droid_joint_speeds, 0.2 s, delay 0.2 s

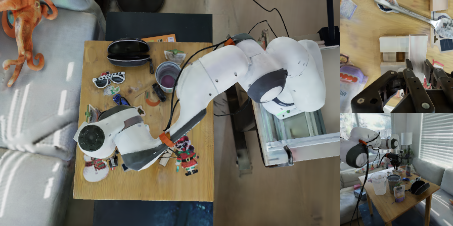R joints -7 36 29 -69 -18 101 14, 705 157 57, 0 -2 -100, -14 99 -2, 24. Camera 528 294 1235, -3 -20 -98, -99 14 0

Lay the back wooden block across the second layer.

[0.00, -0.01, 0.00, -0.01, 0.01, 0.01, -0.01, 1.00]
